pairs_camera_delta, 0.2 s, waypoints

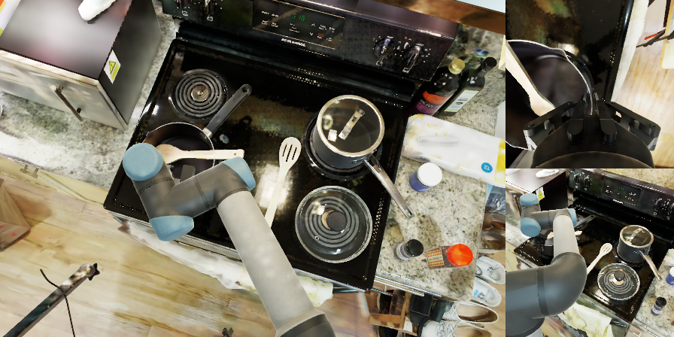R -217 73 1102, 0 31 95, -15 94 -30, 14. Camera 1211, 0 -30 -95

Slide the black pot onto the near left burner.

position x=+0 y=-2 z=-6 rotation rx=+0.2 ry=+0.2 rz=+0.8 grip=+18
